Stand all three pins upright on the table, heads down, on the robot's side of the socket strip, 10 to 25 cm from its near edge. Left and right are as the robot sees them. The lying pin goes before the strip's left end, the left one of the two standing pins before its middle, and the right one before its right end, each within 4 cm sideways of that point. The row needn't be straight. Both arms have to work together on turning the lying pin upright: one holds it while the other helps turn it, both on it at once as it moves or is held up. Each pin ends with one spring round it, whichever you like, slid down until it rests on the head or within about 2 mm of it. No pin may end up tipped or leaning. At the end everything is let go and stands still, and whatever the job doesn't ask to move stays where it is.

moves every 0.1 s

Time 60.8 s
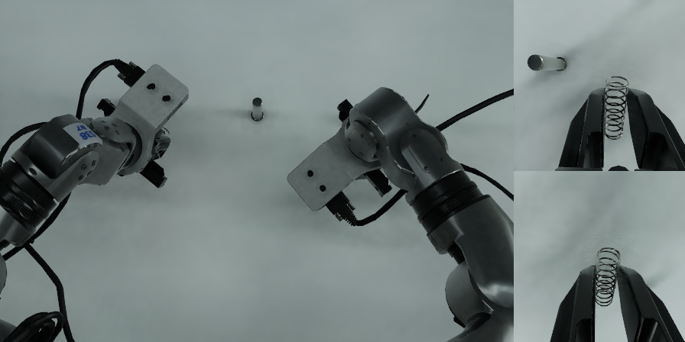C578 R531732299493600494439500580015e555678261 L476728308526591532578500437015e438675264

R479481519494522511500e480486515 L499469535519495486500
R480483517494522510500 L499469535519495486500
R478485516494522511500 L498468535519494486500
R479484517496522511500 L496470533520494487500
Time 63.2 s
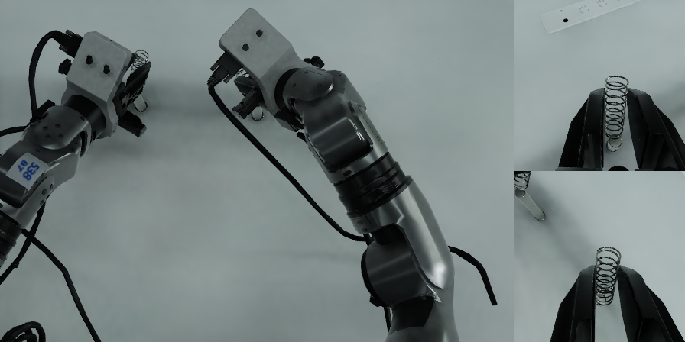C578 R500718322452576543568501574015e539682265 L472718327542555572586500450015e432682256

R495495503504505503500
R497496503505505502500
R496498502504505503500
R495495502504503503500
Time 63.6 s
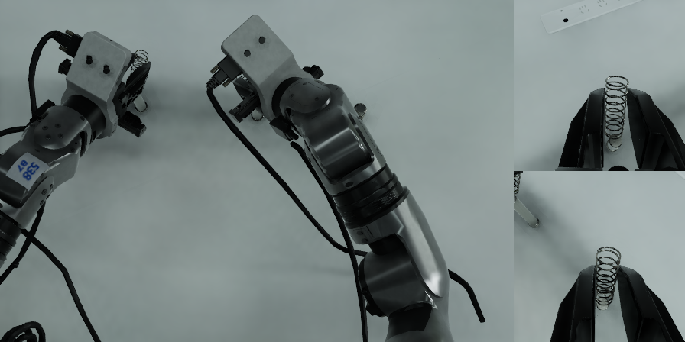C578 R500720323453574549573501569015e539686263 L472718327542555572586500450015e432682256

R495493502503501502500
R495493502
R495493501
R496494501
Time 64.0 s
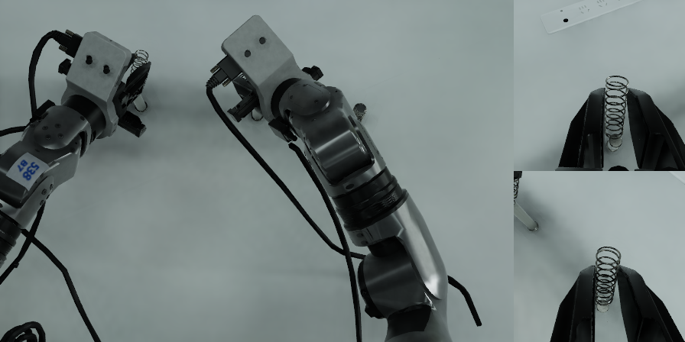C578 R500719323453573550574500568015e539686263 L472718327542555572586500450015e432682256

R496494501
R496494501
R497495501
R498497500
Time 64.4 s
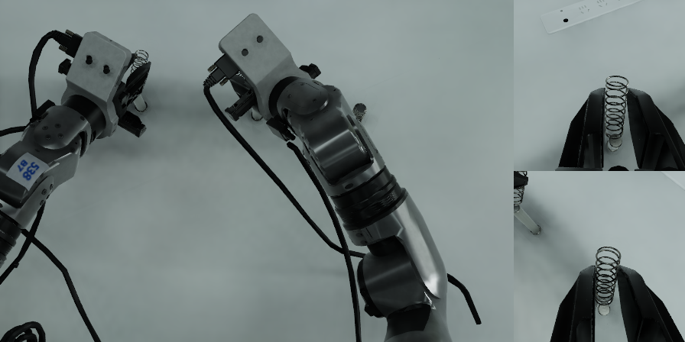C578 R499718323453572551573500568015e539686263 L472718327542555572586500450015e432682256

hold
hold
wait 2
R501503500 L502503500
R503506499 L503505500
